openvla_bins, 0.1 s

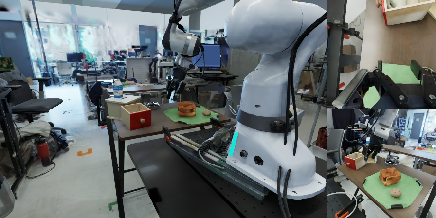R 42 -57 932, -31 95 4, -48 -20 85, 61. Camera 350, 0 -95 -30

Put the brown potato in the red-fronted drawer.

134 128 130 130 130 126 174
